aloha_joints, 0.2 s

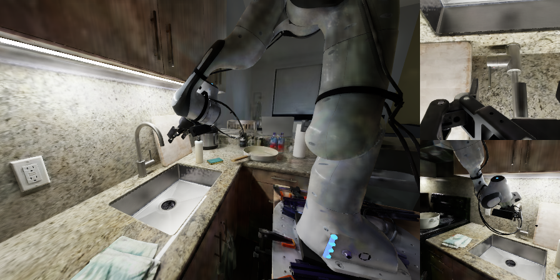R joints -31 4 28 -139 37 186 -34, 626 -101 263, 65 -8 -76, 12 99 0, 87. Camera 163 439 429, 42 -87 -24, -90 -43 -2
[-0.541, 0.066, 0.486, -2.422, 0.638, 3.240, -0.585, 1.00]

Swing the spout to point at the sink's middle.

[-0.545, 0.044, 0.487, -2.447, 0.641, 3.227, -0.581, 1.00]
